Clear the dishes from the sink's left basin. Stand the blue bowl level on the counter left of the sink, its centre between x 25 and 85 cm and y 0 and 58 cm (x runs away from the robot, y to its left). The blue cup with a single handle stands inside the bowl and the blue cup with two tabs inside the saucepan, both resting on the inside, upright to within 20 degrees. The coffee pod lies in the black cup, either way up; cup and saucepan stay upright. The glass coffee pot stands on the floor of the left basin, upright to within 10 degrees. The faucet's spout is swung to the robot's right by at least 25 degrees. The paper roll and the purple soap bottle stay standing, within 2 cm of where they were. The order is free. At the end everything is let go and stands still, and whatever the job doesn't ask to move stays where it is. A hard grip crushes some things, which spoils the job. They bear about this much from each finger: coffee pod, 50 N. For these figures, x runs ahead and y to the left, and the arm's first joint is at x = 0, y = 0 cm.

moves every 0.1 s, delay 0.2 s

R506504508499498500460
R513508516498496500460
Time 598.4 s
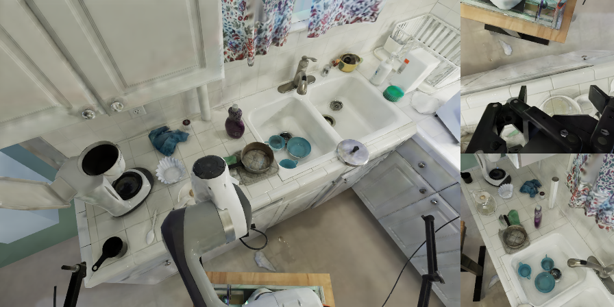C559 R484688298498599487403495478083e536624199

R521513526497493500460
R527517535496491500464
R529519539496490501474
R530519541496489501482
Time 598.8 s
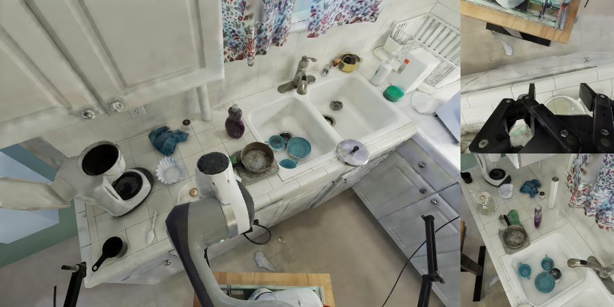C559 R488690301498599486403495474057e536622202

R529518541496489501491
R528516541496488501500
R528514542496488501500
R528514542496488501500
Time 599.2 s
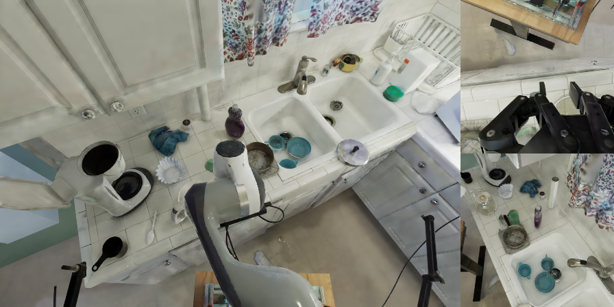C559 R497696311499598481406492466035e535618211

R528514543496489501500
R529514543496489501500
R529515543497489501500
R529515543497488502500
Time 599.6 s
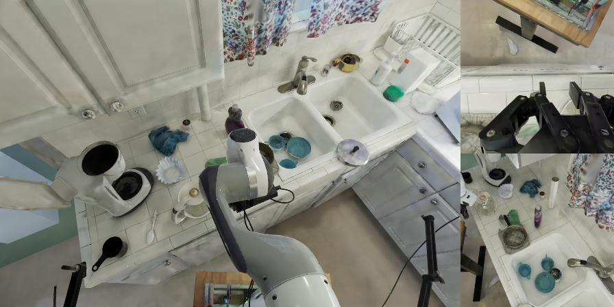C559 R506702321500597477410489457034e534615222

R530515543497488502500
R530515543497488502500
R531515544497489502500
R531516544497489502500
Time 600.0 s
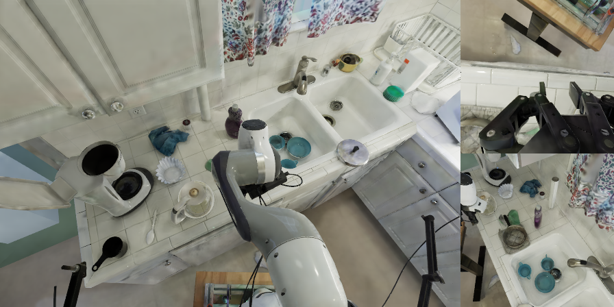C559 R514707331500596474416486448034e533614233

R531516544498489502500
R531516544498488502500
R531516544498488502500
R531516544498488502500
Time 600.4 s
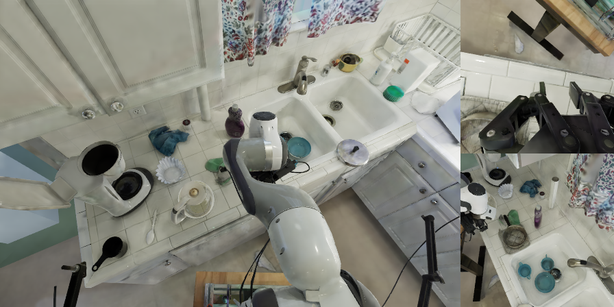C559 R523713340500596471421482441034e532614246

R532517544498488503500
R532517544499488503500
R532517544499488503500
R532516545499488503500
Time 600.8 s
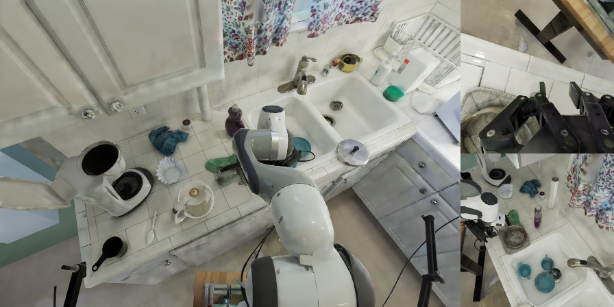C559 R532718350501595469429479433034e532616258

R532516545499487503500
R532516546499487503500
R532517545499487503500
R532518545499487503500
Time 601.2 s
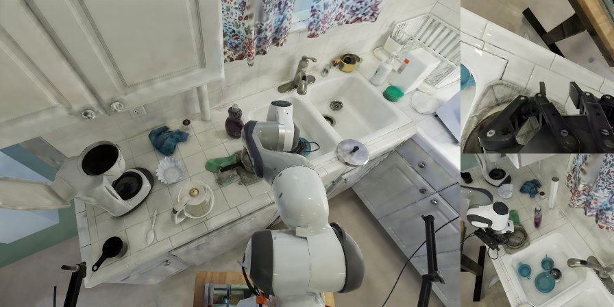C559 R541724360501595468437475426034e532620269

R531518545499487503500
R531518545499487504500
R530519544500487504500
R529520544499487504500
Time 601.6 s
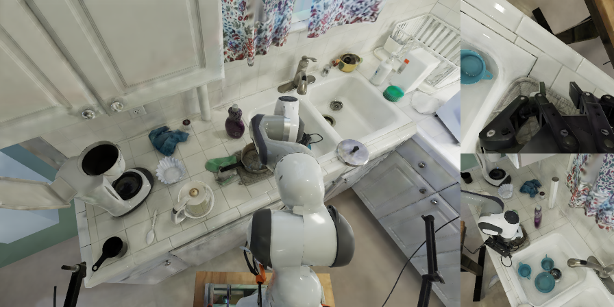C559 R550730371501595467447473420034e534626281

R527521543500487504500
R525522543500486505500
R523523542500486505500
R521524542500486505500
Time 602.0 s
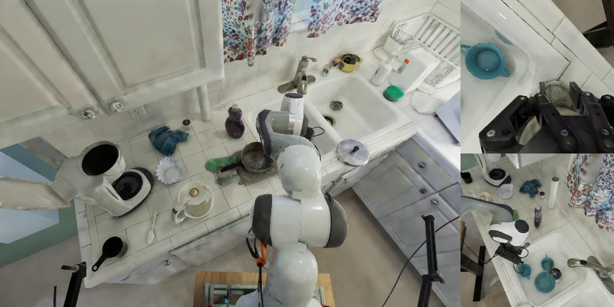C559 R558737381502595468458472414034e537634292

R519526542500486506500
R518528541501486506500
R517529540501486506500
R517530540502486506500
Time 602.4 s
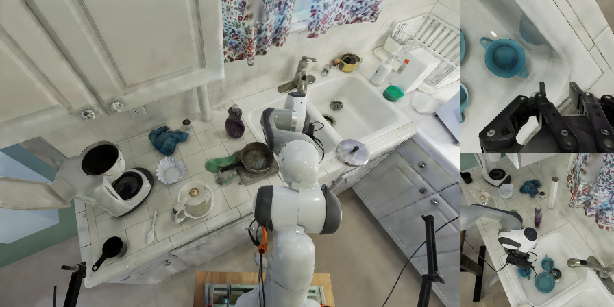C559 R565745392502595469471471409034e540643301

R516531540502486505500
R515532539503486505500
R514532538503487505500
R513530535503488504500
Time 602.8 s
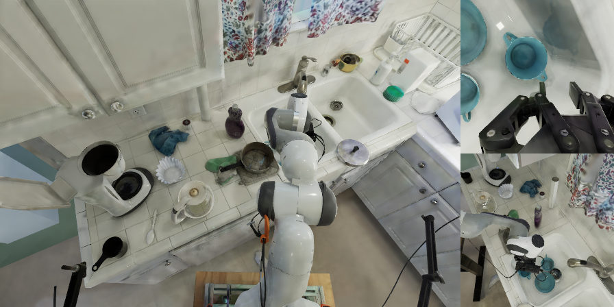C559 R570755401502596471484472405034e543655308

R512524530503490503500
R511519525503491503500
R509515522503492502500
R508511519503493502500
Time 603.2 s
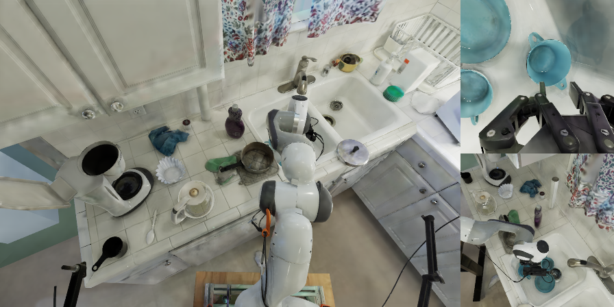C559 R573765408501596474495474404034e546667314

R507509517502493502500
R506506514502494501500
R506505512502495501500
R505505510501496501500
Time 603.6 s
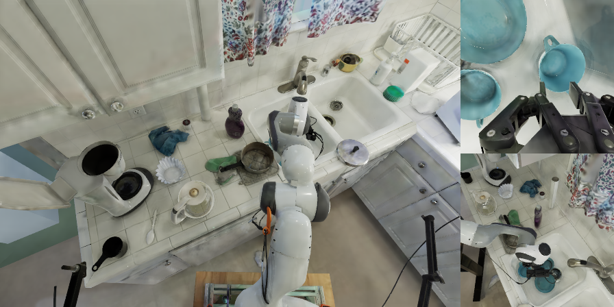C559 R574769412501597476501476403034e547674316

R505504510501496501500
R506505510501496501500
R505503508501496501500
R504501506501497501500
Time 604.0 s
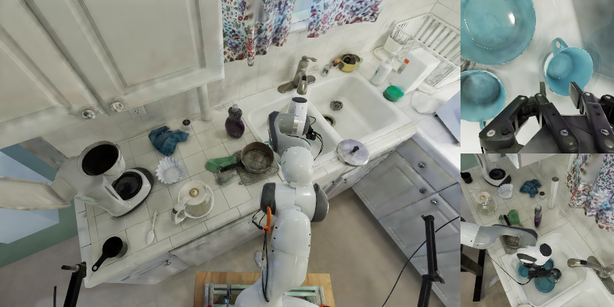C559 R575772415502597477503477403034e548678316

R503498504
R503496503
R503495503
R503496503
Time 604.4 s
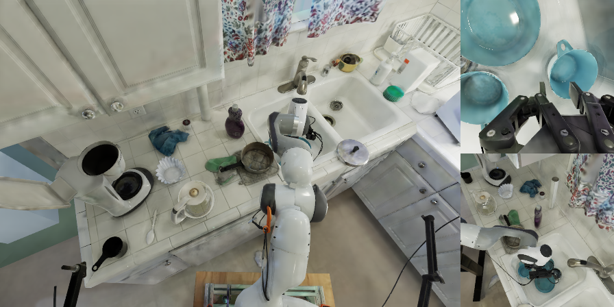C559 R576773416502597477505477403034e548681317

R502497502
hold
hold
hold
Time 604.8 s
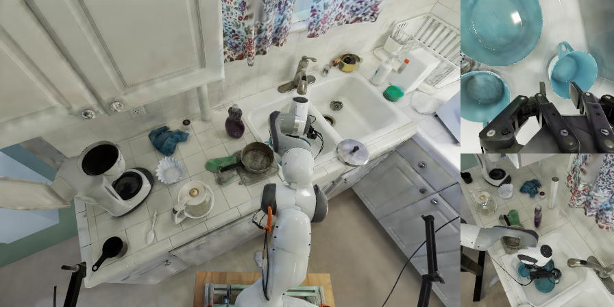C559 R577772416502598478506478403034e549681317

hold
hold
hold
hold
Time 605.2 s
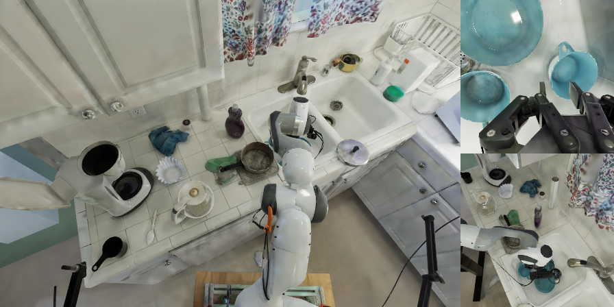C559 R577772416502598478506478403034e549682317

hold
R499510497
R499522495499501500500
R498533494499502500500e501510501
R498540494499503500500
R499539495500503500500
R500534496501503500500
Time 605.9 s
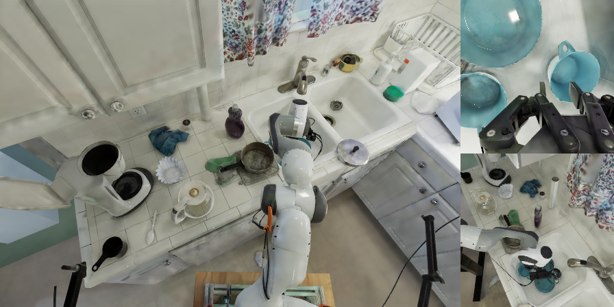C559 R576777415501597476507476403034e549684317

R500525498502503500500
R500518499502503499500
R500510500502503499500
R500505501502503499500
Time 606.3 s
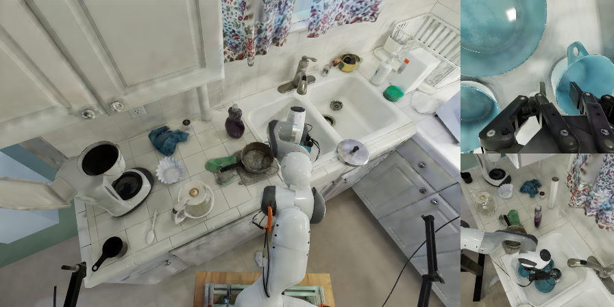C559 R576787413500597475507475403034e549688318

R500503501502503499500
R500503501502503499500
R500503501502503499465
R499502499501502500465
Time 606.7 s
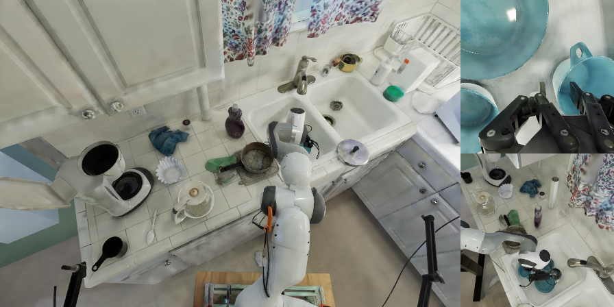C559 R576789413501597475507475403034e549689318

R499499498500502500469
R499497498500501500478
R500496499500500500487
R500496499500500500495
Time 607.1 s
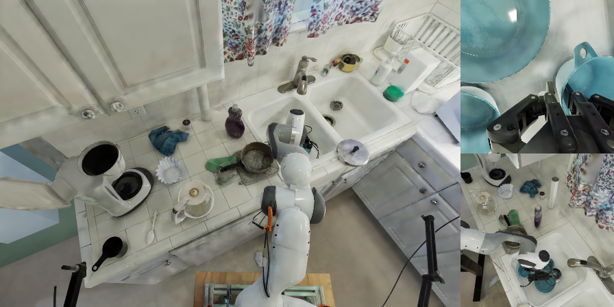C559 R576790413501597476504476403009e549688318

hold
hold
R500494501
R500485504
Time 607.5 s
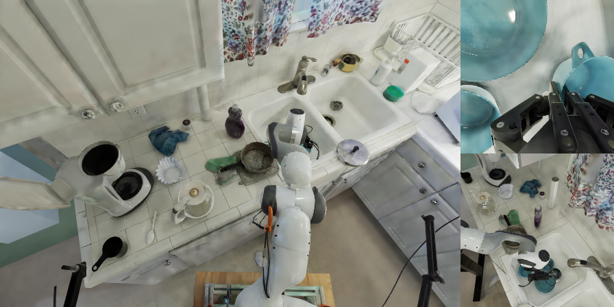C559 R576789413501597477504477403003e549686317

R500472506
R500461507
R500458504
R499458503
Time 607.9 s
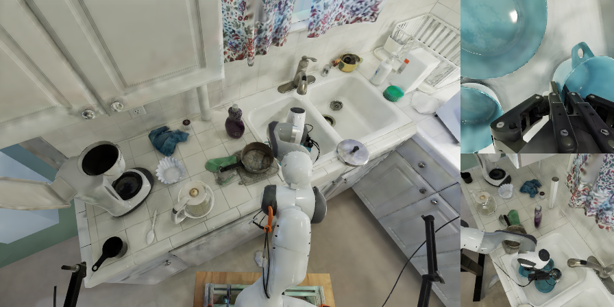C559 R576786414501597477504477403003e549685317

R499472501
R499484499
R499495499
R499500498
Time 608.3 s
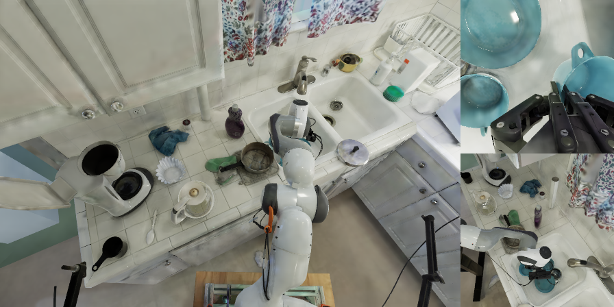C559 R576775415501598478504478402003e549681317

hold
hold
hold
hold
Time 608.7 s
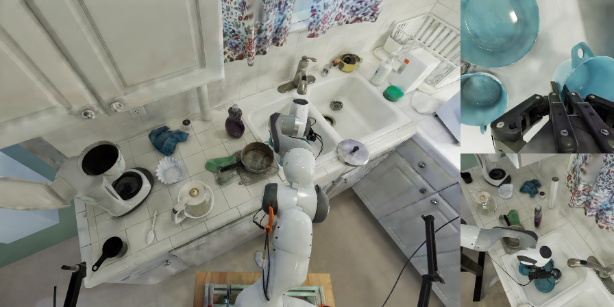C559 R576774415500597477504477403003e549680317

R500501503
R500501503
R500502502
R500501502
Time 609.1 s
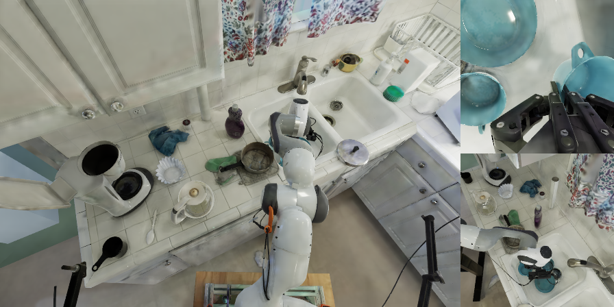C559 R576774414500597476504476403003e549681317

hold
hold
hold
hold
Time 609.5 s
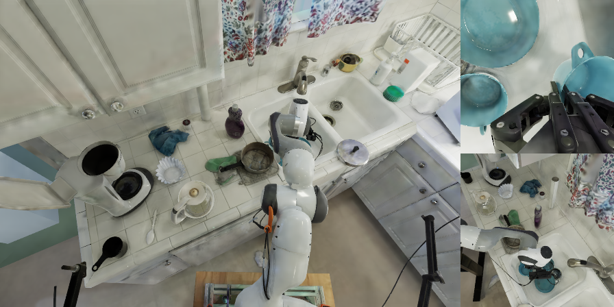C559 R576774415500597476504476403003e549682317

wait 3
R501489499
R501479500
R502465502501500500497
R503454503502500501497
R503448504503500501497
